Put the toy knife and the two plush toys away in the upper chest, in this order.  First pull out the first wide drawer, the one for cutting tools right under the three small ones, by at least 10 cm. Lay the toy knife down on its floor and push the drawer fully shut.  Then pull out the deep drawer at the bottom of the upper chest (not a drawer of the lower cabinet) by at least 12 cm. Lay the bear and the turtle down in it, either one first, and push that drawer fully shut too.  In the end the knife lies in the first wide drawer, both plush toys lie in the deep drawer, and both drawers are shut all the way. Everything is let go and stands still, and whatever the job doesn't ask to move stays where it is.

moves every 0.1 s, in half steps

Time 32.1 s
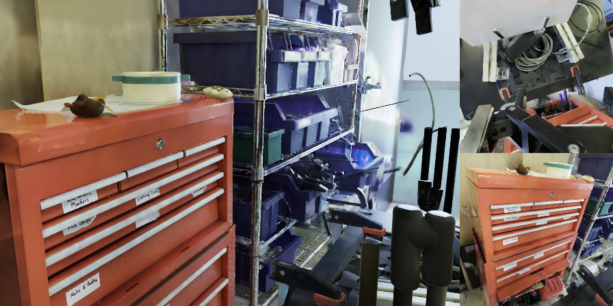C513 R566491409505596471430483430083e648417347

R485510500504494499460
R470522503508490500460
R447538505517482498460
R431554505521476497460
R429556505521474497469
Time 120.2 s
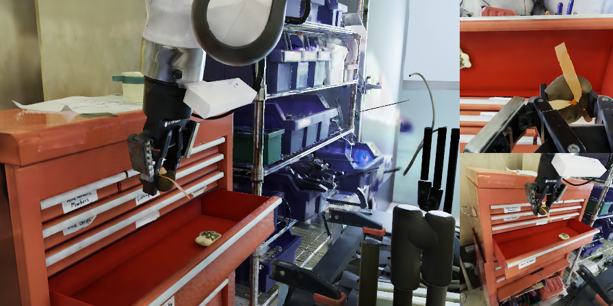C513 R472551407483597517454507412039e569415374

R468574529511498507490
R462576530509498506490
R457586530507498506490
R458570529507500504490
R452578527505500503490
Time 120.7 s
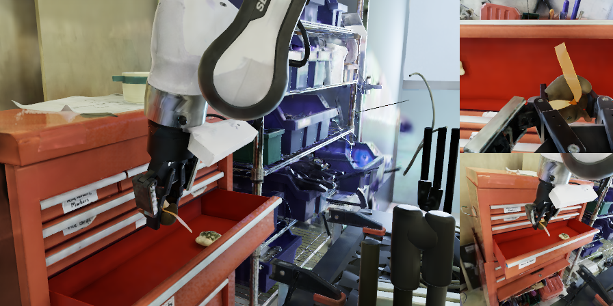C513 R472565409483597519455510411039e559422373

R446582526503500505490
R442592525502500507490
R447576524502500507490
R449582524
R450586520
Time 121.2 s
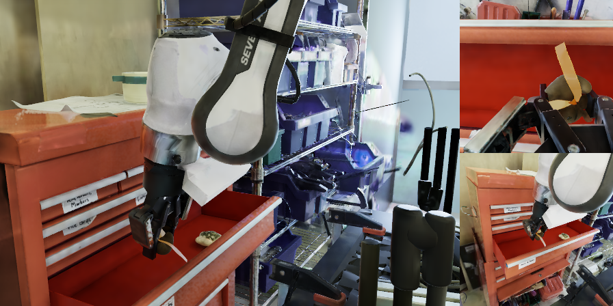C513 R469578411483596520455511411039e549431374

R450576518
R452576517
R454570517
R457564516
R459558514
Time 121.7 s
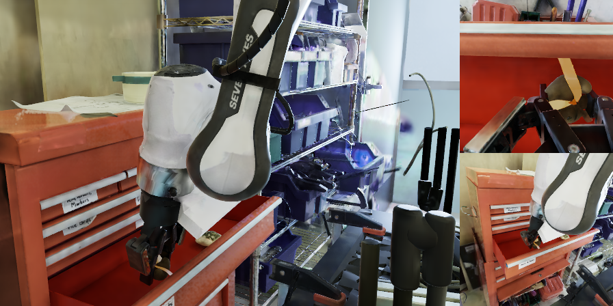C513 R468589412483596521455511411039e543440374

R460546513
R462540513
R462534511
R464532512
R466532512
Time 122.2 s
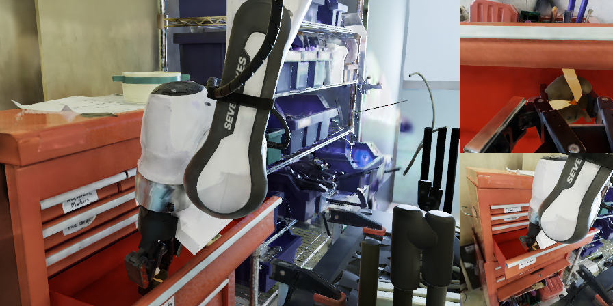C513 R467595412483596521455511411039e540444375

R467532510
R467532510
R467528510
R468522511
R468516511
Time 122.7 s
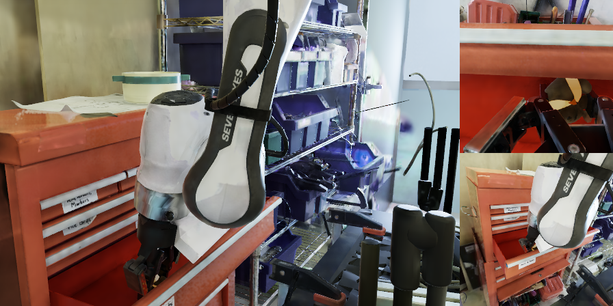C513 R466598413483596521455511411039e538447375

R469512509
R469512509
R471512507
R475512508
R484510506
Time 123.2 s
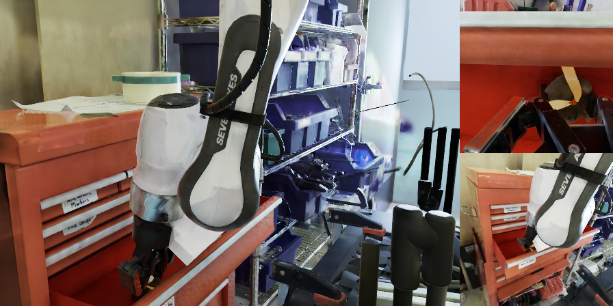C513 R463599413481596521455510411039e537449376

R491506504
R496502501
hold
R503498497
R505498497
R504498499
R504498499
R504498499
R504498499
R504498499
R504498499
R504498499
R504498499
R504498499
R504498499
R504498499
R504498499
R504498499
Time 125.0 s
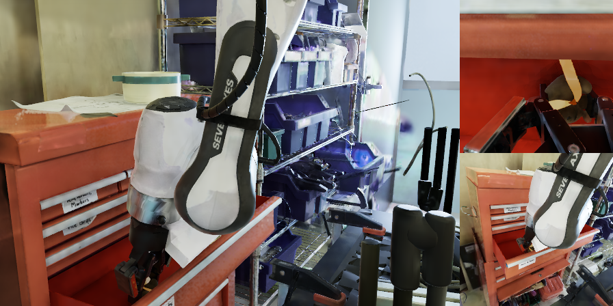C513 R462599414480596521455510411039e537450377

R504498499499500498530
R504498499499500498530
R504498499500500498530
R500496498500500498521
R498496500500500500513
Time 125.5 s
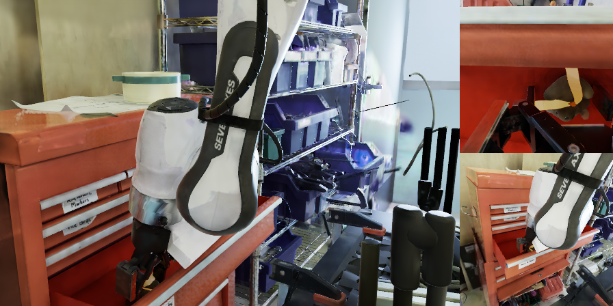C513 R463600414480596521455510411066e537450377

R496494499
R498496500
hold
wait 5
R502480499
R502460499
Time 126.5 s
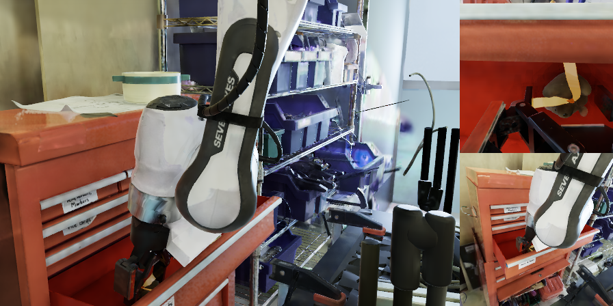C513 R463599414480596521454510411068e538448376

R509420496
R516384496
R533358492500500498462
R549344487500498498462
R576380478498498500465
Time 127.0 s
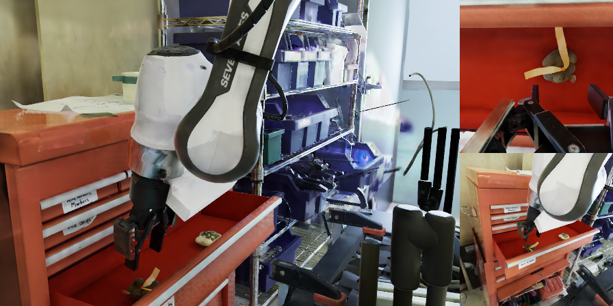C513 R464579412480596520453509412051e546435374

R596422473498498500475
R609460470496496501484
R585482480498496501493
R579490483499496506500
R574490484500496508500
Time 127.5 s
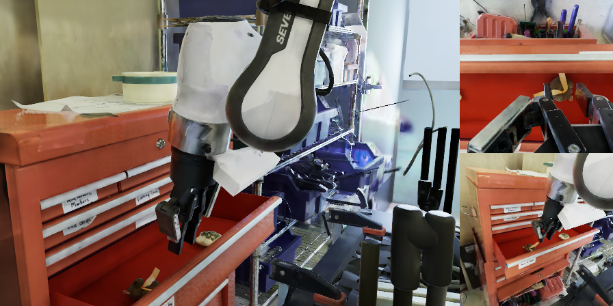C513 R481573406482597517453507412030e557423373

R580490479500496508500
R564488483500496508500
R560502484498496508500
R557516488498496510500
R555528487498496510500
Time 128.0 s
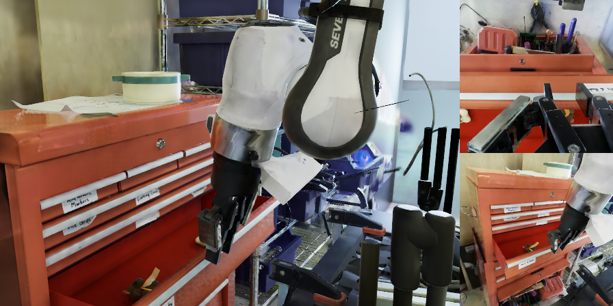C513 R496575401481597515454505411030e561421373

R530552495495496511500
R503572505495496511500
R482568514498496510500
R463562524501496511500
R444548527503496511500
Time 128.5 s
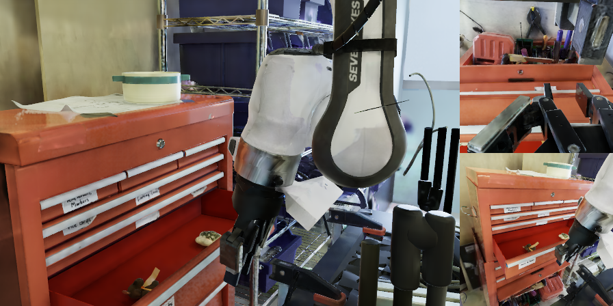C513 R501584400478597513454501411030e555425376

R429532529505496514500
R422520532504496516500
R421514536506496516500
R420510540506496516500
R408510545508496518500
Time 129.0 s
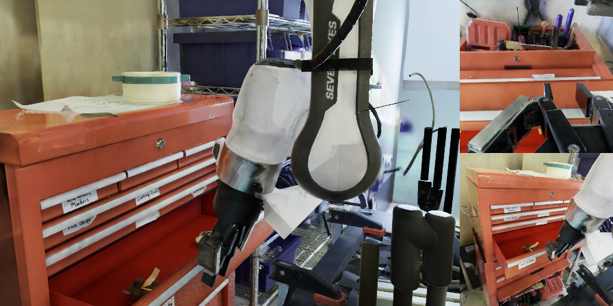C513 R492585404472595515454500411030e551430377

R398510555509496521500
R408512553510496519500
R394510560511496521500
R382508567513498524500
R384506566513498524500
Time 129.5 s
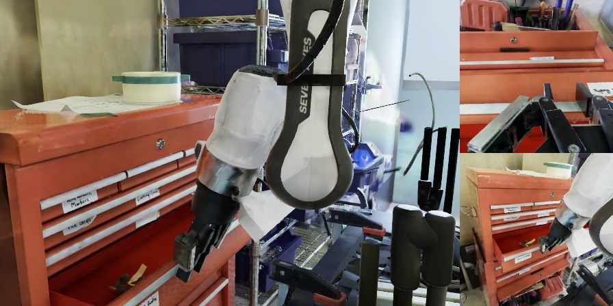C513 R481586409466593518454500411030e547435378

R377504570512498526500
R373502571514498526500
R385502564513496524500
R392502559511496521500
R399502555509496521500
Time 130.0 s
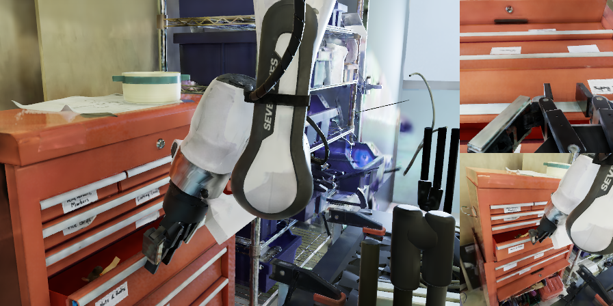C513 R467586416459589521454500411030e542441379

R409502551508498517500
R414502548507498514500
R430500540505498512500
R435500537506496510500
R440500534504496507500
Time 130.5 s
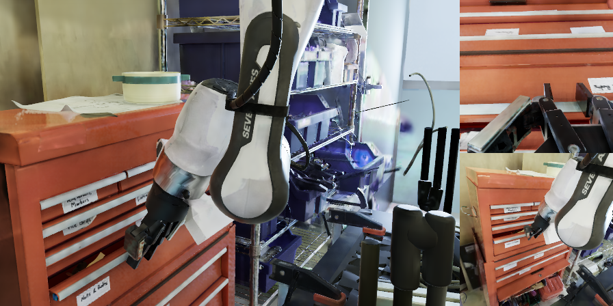C513 R459586420456587523454500411030e540445381

R442500533504498507500
R449500530502498507500
R449500530502498507500
R449502529502496507500
R449500529502496507500
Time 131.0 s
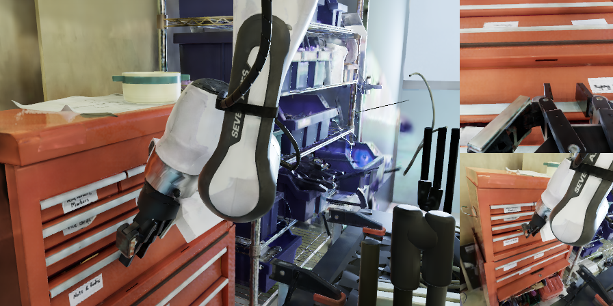C513 R456586422456587523454500411030e539446382

R449500530502496507500
R452500527502496507500
R457500524504496507500
R459500525504496507500
R459498525504496507500
R461498523504496507500
R461498523504496507500
R461498523504496507500
R461498523504496507500
R461498523504496507500
R475498516503496505500
R490498508
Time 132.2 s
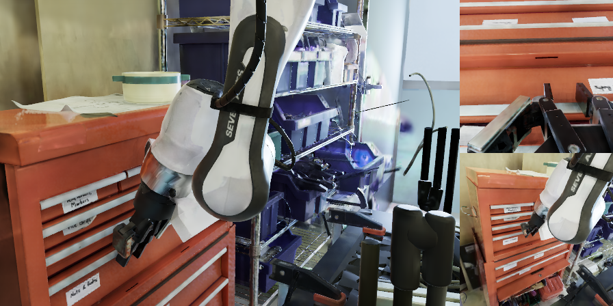C513 R454587423456587523454500411030e539447383

R517494496500498500540
R544490482499498498540
R553488476499496496540
R568470466497496495540
R579450458496496493532
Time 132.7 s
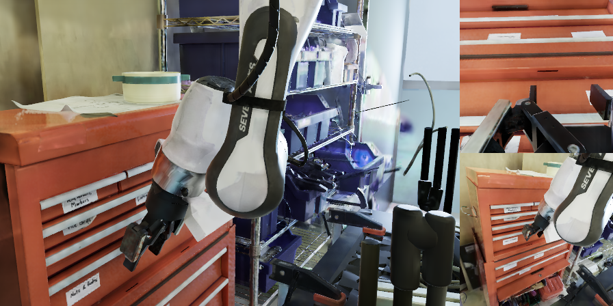C513 R462586420459589521454500411064e541443382

R573444463496496493523
R566442467497496495515
R544458480499496496506
R528474488
R513486497
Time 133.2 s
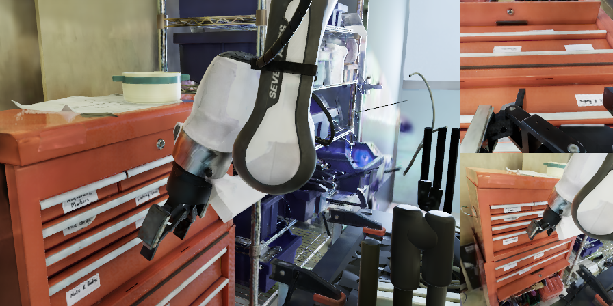C513 R471579414461590519455499411083e548433380

R503494503
R500496506
R499496506
R499496506
R497496505
